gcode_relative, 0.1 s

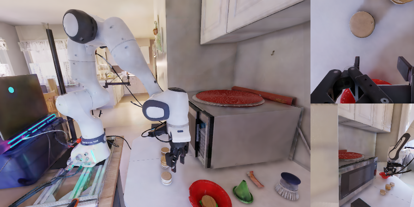R 430 -193 97, 1 -2 -100, 74 67 0, 62. Camera 320 -645 523, 5 96 -28, 100 -6 -5

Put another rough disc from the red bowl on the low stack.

G91 G1 X16.9 Y-19.8 Z-1.1 A0.0 B-0.1 C2.6 S61.9
